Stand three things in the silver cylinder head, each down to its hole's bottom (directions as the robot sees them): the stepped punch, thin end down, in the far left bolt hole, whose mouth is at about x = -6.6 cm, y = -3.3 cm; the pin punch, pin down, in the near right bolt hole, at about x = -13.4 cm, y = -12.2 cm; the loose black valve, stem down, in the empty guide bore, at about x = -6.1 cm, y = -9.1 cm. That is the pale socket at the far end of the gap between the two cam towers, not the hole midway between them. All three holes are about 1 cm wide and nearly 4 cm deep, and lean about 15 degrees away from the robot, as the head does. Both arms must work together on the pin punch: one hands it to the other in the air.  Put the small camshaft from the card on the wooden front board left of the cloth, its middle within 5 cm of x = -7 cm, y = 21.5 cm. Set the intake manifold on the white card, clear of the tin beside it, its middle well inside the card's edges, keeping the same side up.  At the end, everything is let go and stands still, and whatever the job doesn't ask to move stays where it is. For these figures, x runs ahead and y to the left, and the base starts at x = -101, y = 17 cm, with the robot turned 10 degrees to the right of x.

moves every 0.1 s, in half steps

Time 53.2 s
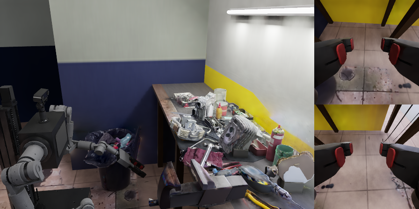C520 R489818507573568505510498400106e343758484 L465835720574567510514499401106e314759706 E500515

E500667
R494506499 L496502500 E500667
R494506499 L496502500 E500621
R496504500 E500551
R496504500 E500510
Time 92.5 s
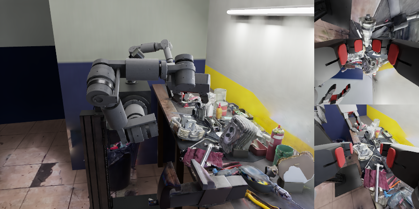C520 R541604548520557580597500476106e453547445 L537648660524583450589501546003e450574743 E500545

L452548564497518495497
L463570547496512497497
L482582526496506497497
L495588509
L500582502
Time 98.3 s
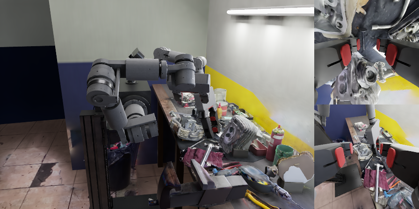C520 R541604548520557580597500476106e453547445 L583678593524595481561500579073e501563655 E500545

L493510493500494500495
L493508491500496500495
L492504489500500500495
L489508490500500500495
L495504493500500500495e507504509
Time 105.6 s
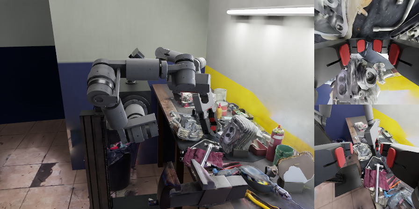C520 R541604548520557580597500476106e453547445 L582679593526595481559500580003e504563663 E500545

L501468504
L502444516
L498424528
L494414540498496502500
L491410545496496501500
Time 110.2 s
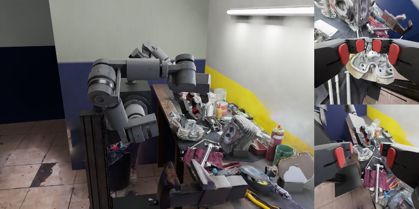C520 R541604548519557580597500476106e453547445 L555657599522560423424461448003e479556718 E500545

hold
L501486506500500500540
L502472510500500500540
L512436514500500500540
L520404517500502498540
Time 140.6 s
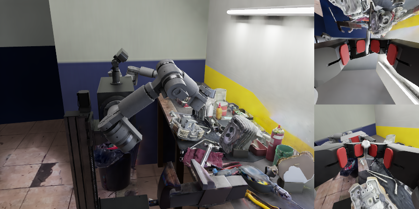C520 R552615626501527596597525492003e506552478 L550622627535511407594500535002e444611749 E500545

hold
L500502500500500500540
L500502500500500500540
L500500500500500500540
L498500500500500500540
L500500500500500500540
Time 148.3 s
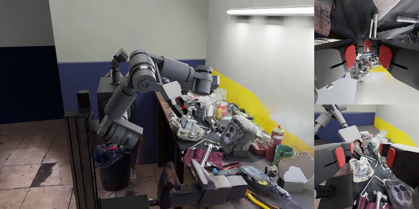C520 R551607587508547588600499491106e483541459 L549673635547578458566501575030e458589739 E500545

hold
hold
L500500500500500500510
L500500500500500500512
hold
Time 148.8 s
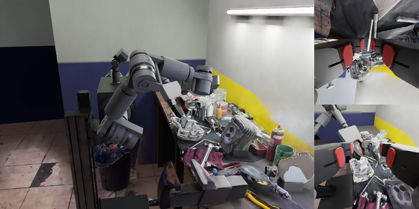C520 R551607587508547588600499491106e483541459 L549673635547578458566501575027e458589739 E500545

hold
L500500500500500500507
L500500500500500500516
hold
hold
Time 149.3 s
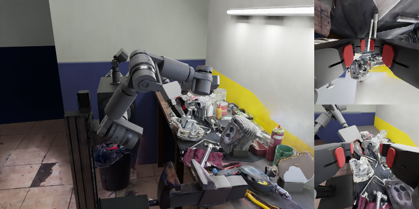C520 R551607587508547588600499491106e483541459 L549673635547578458566501575027e458589739 E500545

L500500500500500500506
L500500500500500500513
L500500500500500500508
hold
hold
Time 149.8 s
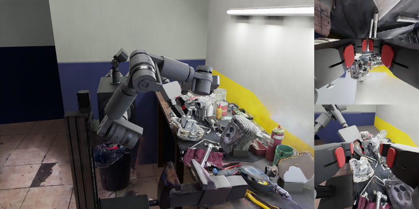C520 R551607587508547588600499491106e483541459 L549673635547578458566501575018e458589739 E500545

L500498500500500500512
L500498500500500500512
hold
hold
L500500500500500500507
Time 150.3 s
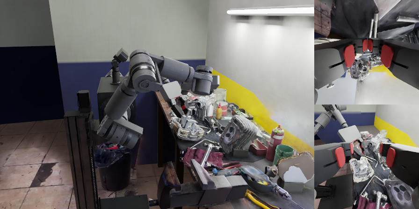C520 R551607587508547588600499491106e483541459 L548673635547578458566501575023e458589739 E500545

L500500500500500500517
hold
hold
L500500500500500500506
L500500500500500500513
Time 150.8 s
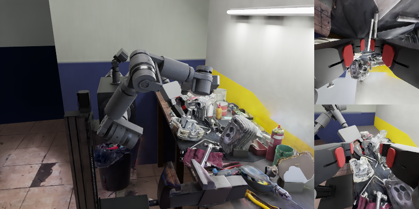C520 R551607587508547588600499491106e483541459 L548673635547578458566501575032e458589739 E500545

L500500500500500500510
hold
hold
L500500500500500500512
L500500500500500500510
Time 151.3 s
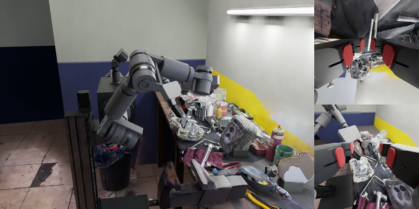C520 R551607587508547588600499491106e483541459 L548673635547578458566501575033e458589739 E500545

hold
hold
L500502500500500500507
L500500500500500500518
hold
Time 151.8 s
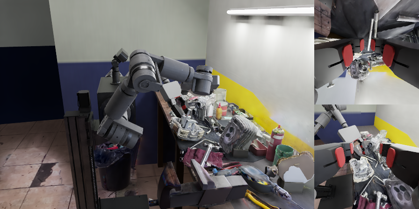C520 R551607587508547588600499491106e483541459 L548673635547578458566501575031e458589739 E500545

hold
L500500500500500500506
L500500500500500500512
L500504500500500500509
L500506500
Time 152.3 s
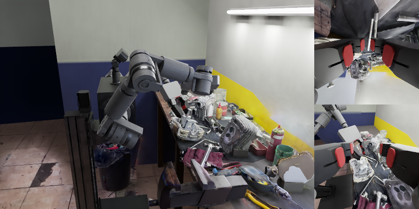C520 R551607587508547588600499491106e483541459 L549673634547578458566501575023e458589739 E500545

L500506502
L500506502500500500513
L500506500502500500511
L500506500
L500508500e505520505
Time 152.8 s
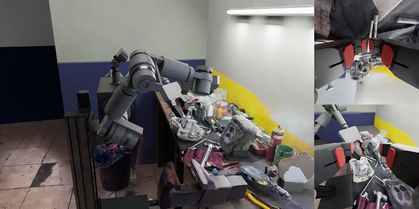C520 R551607588508547588600499491106e483541459 L548675635547578459566500575017e459589739 E500545

L500508500500500500507e505524507
L500510500500500500516
L500506500
L500506500
L500506500500500500509
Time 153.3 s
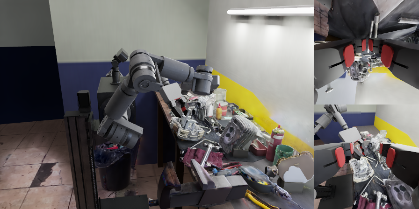C520 R551607588508547588600499491106e483541459 L549676634547578458566500575026e460592739 E500545

L500506502500500500512
L500506502e503516505
L498504498e506518503
L496506499500500500508
L498506500
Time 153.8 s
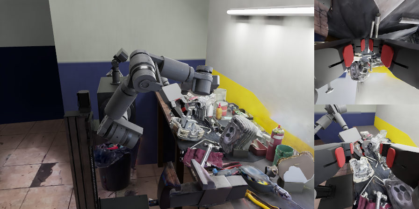C520 R551607588508547588600499491106e483541460 L549677634548577458566500575028e460595740 E500545

L496506497500498500500
L494504497500494502500
L496502497
L496504497500496500500
L494504497500494500500e510508498
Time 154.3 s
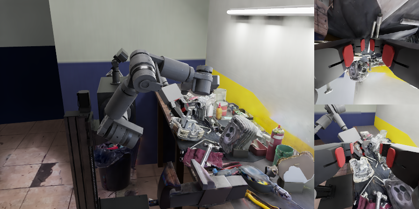C520 R551607588508547588600499492106e483541460 L549677633550577460563499577028e460594739 E500545

L494502497e513512496
L496504499500494502500
L500504502500492502500
L500500500500500500500
L500500500500500500500
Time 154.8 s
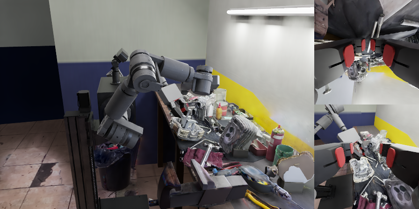C520 R551607588508547588600499492106e483541460 L549676633551577461561499579028e462595739 E500545

hold
hold
hold
hold
L496502499500502500485
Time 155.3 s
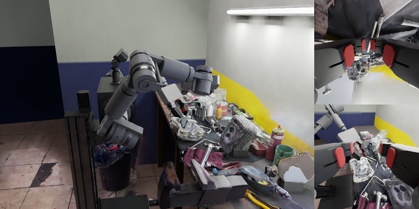C520 R551607588508547588600499492106e483541460 L548677633551577461561499579022e462595739 E500545

L494502499500504500485
L492500499500504502500
L492500499500506502500
L492502501e499522506
L494500499500504500500e499522506
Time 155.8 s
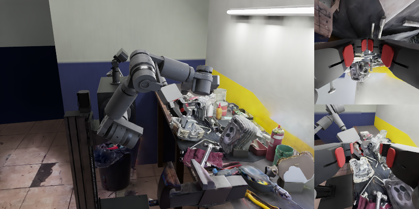C520 R551607588508547588600499492106e483541460 L546677632548577459565500576009e461597740 E500545

L492502499500506500500
L492500499500506500500
L492500499500506500500
L494502501500506500500
L494502499
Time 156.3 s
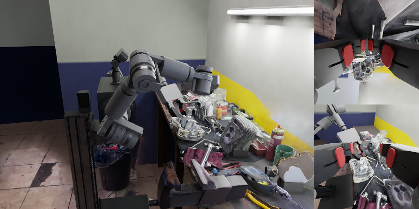C520 R551607588508547588600499492106e483541460 L545677632546577456569500573013e460600741 E500545

L494502499500504500500
L496500499e504518503
L498502502500502502507e506514501
L500502502500500502507
L498502500
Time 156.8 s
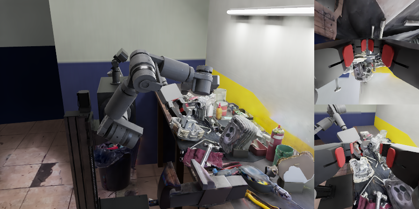C520 R551607588508547588600499492106e483541460 L544677632545577455570500571011e460602742 E500545

L500500500
L500500500
L498500500500500500507
L500500500500500500505
hold
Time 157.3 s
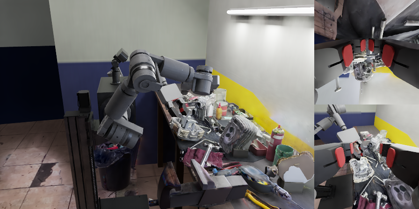C520 R551607588508547588600499492106e483541460 L544677632545577455570500572009e460602742 E500545

hold
L498502500500500500507
L498502500500500500505
hold
hold
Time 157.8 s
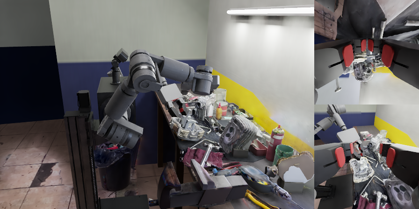C520 R551607588508547588600499492106e483541460 L544677632545577455570500571011e460602742 E500545

hold
L502500500500500500507
L500500500500500500506
hold
hold
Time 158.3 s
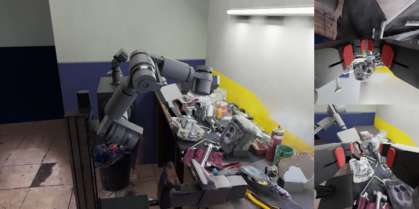C520 R551607588508547588600499492106e483541460 L544677632545577455570500571012e460602742 E500545

hold
L502500500500500500507
L500500500500500500506
hold
hold
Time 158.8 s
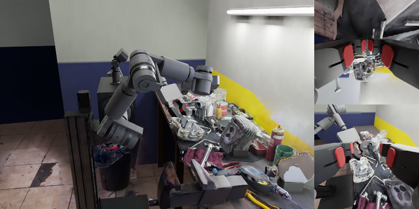C520 R551607588508547588600499492106e483541460 L544677632545577455570500571009e460602742 E500545

L502500500500500500507
L502500500500500500505
hold
hold
L500500500500500500507
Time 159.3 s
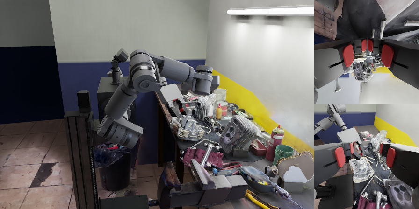C520 R551607588508547588600499492106e483541460 L544677632545577455570500571007e460602742 E500545

L500500502500500500507
hold
hold
hold
L500500500500500500506
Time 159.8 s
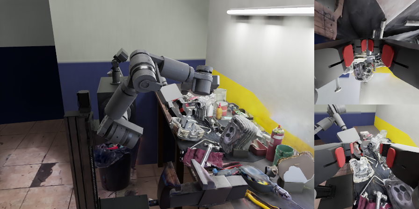C520 R551607588508547588600499492106e483541460 L544677632545577455570500571011e460602742 E500545

hold
hold
L500500500500500500507
L500500500500500500506
hold
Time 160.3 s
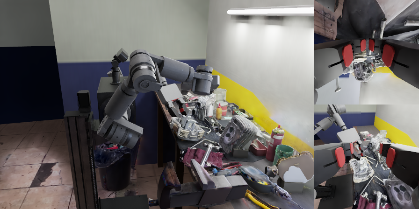C520 R551607588508547588600499492106e483541460 L544677632545577455570500571013e460602742 E500545

hold
hold
L498500500500500500507
hold
hold
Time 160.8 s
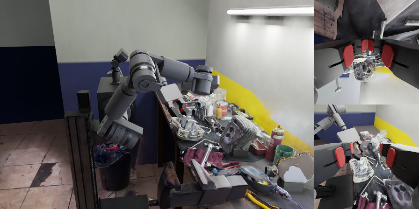C520 R551607588508547588600499492106e483541460 L544677632545577455570500571008e460602742 E500545

L500502500500500500507
L500500500500500500505
hold
hold
L500500500500500500507
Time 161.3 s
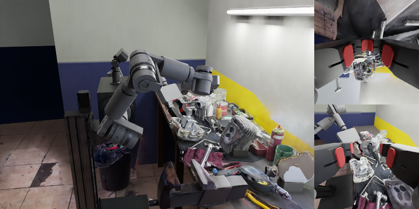C520 R551607588508547588600499492106e483541460 L544677632545577455570500571004e460602742 E500545

L500500500500500500507
hold
hold
L500500500500500500507
L500500500500500500506
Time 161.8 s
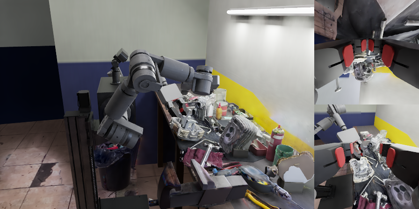C520 R551607588508547588600499492106e483541460 L544677632545577455570500571013e460602742 E500545

hold
hold
L500500500500500500507
L500500500500500500507
hold
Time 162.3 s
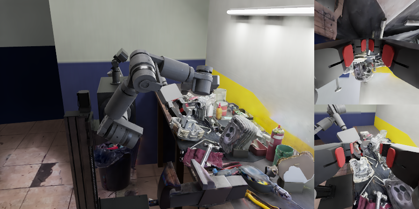C520 R551607588508547588600499492106e483541460 L544677632545577455570500571013e460602742 E500545

hold
L500500500500500500507
L500502500500500500507
hold
hold
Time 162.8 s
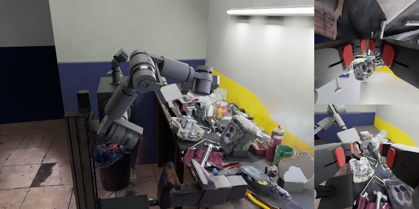C520 R551607588508547588600499492106e483541460 L544677632545577455570500571014e460602742 E500545

hold
L500500500500500500507
L500500500500500500506
hold
hold
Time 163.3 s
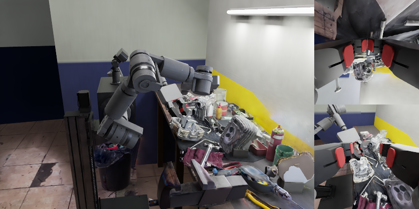C520 R551607588508547588600499492106e483541460 L544677632545577455570500571007e460602742 E500545

L500500500500500500507
L500498500500500500507
hold
hold
hold
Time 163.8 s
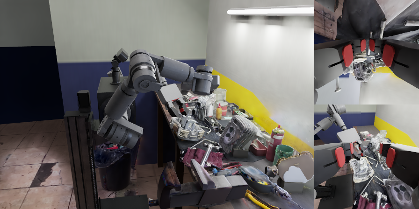C520 R551607588508547588600499491106e483541460 L544677632545577455570500571011e460602742 E500545

L500500500500500500506
L500500500500500500507
L500500500500500500507
L500500500500500500507
L500500500500500500505
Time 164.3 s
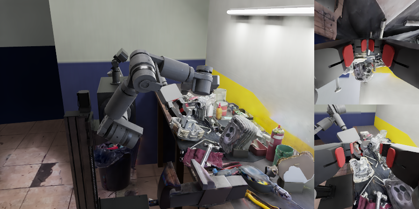C520 R551607588508547588600499491106e483541460 L544677632545577455570500571009e460602742 E500545

hold
hold
hold
hold
L500500500500500500507
